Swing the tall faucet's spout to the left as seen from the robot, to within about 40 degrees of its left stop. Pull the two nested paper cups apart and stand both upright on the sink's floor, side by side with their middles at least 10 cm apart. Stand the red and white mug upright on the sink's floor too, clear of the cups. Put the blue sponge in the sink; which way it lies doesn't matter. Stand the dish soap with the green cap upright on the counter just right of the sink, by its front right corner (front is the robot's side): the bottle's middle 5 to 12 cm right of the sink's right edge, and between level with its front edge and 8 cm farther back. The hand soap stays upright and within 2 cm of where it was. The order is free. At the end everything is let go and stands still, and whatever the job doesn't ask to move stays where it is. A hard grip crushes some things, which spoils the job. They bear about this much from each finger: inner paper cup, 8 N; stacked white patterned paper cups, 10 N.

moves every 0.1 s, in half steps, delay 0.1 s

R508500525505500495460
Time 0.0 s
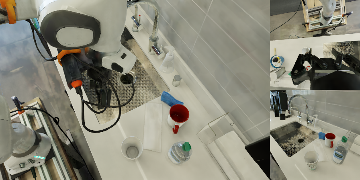C562 R465642314478594475458514590087e369575290

R518498551510498489460
R522498569511498487460
R522498565512498489460
R525498564512500489460
R525498564512500489460
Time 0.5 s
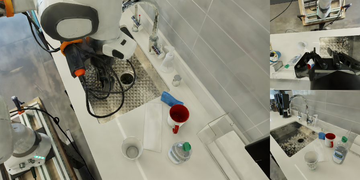C562 R471642329489598484458510590047e370575290

R522496567512498489460
R522498567512498489463
R524498566511498487472
R526498566511500487481
R524498566512500489491
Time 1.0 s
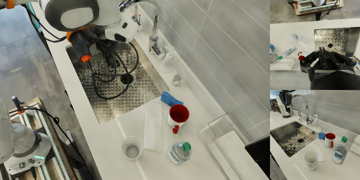C562 R477641347500600494457505590000e372574292

R523498564512498489500
R524498566512498489500
R524498566511498487500
R524496566511498487500
R524496566514500489500
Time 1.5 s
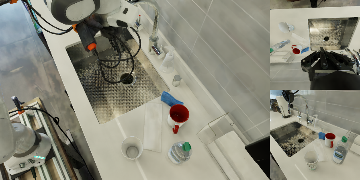C562 R483640364512599505455501589000e375574295

R524498566514500489500
R525498564512498489500
R524498566511498487500
R524496566512498489500
R524498566512498489500
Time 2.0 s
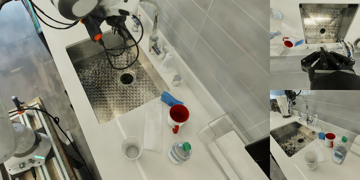C562 R489640381522596516454496588000e379574298

R524498566512498489500
R526496568513500487500
R523496564511500487500
R525496564511498487500
R526496566511498487500
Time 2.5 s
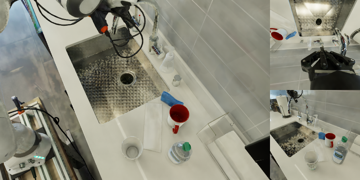C562 R495639398532591527451491587000e383575302

R520498565512498489500
R509498566510500491500
R488496562507500496500
R473496560
R469498559503500503500
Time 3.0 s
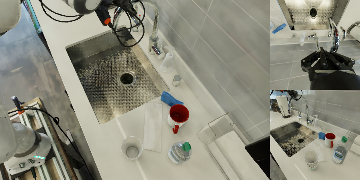C562 R494639415536586535450487585000e389576307

R475498561
R485500567503498503500
R488498571
R496498542
R502496536500500502500
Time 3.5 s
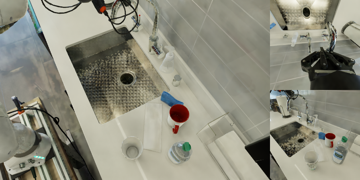C562 R490639430534587536449485585000e393578313

R504496536503500503500
R505496546
R503496532
R503496520
R503496520500500502500
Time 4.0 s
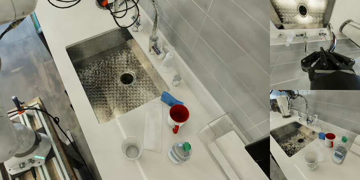C562 R490639437533587537449483585000e398581317

R506496523
R505496521
R504496516
R504496516
R504496518502500500500
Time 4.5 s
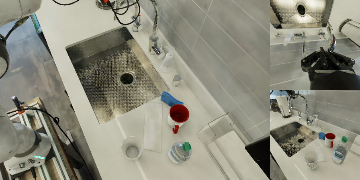C562 R491639441532587538449482584000e400582320

R504498516
R502498510
R501496506
R501496504
R501496504
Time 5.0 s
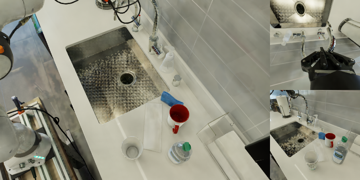C562 R492639443532587538449481584000e401583321

R500496502
R500496502
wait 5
R511510479499500502536
R520520456497500505536
R526528436495500505534
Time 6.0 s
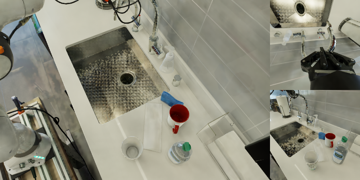C562 R494640440531587537450482585011e401582320

R522526435493500506524
R519524440495500505516
R523528439496500507507
R524528437495500505500
R521526440493498506500
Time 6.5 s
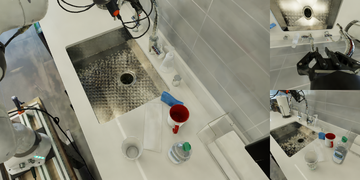C562 R502647424528590533452484586036e401581316

R519526440493498506500
R522526437496500507500
R522528437496500507500
R518526438493500506500
R519524440493500506500
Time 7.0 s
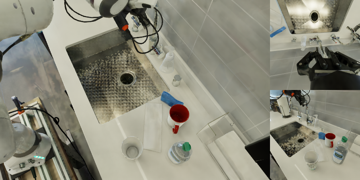C562 R508653409524593528452486587036e402581313

R521526440495500505500
R522526437496500507500
R520528438496500507500
R519526442496500507500
R522528444495500505500
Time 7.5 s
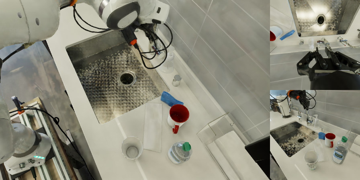C562 R515660394520595523454488588036e404581311

R523528441495500505500
R523526439496500507500
R521526440496500507500
R521524442496500507500
R522526444495500505500
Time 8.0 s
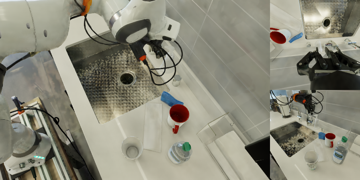C562 R522666378516597518455490589036e407582309

R524526443495500505500
R523526441496500507500
R523524441494500508500
R523524441494500508500
R524524443495498505500
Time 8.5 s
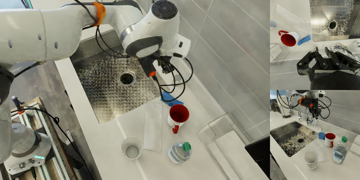C562 R528673363511598513456493590036e412584308

R523526441495498505500
R523524439495500505500
R523524441494500508500
R524524443494500508500
R524526443495500505500
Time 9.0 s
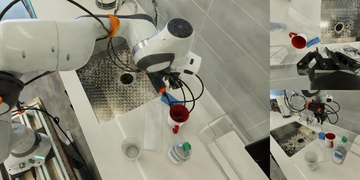C562 R535679348507599508457495590036e418587307

R523526441495500505500
R523524439495500505500
R523524441496500507500
R513514466
R510512471497500505500
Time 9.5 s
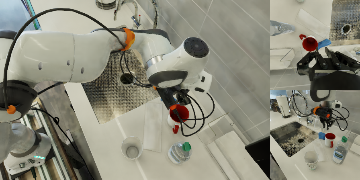C562 R542685334503600505458497591036e425591306

R510510471
R512516462497500505500
R509512475
R503506485499500502500
R503504485
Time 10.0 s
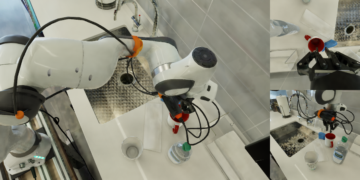C562 R545688328502600503458498591036e428594305

R503508479497500503500
R504508483
R503506487
R501504485
R500506484499500504500
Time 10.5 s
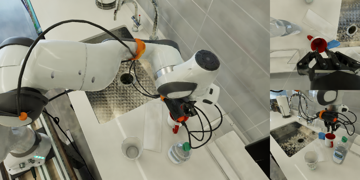C562 R546689324501600501458500591036e430595305

R501506487
R501504494
R497500497
R493500497
R493500497
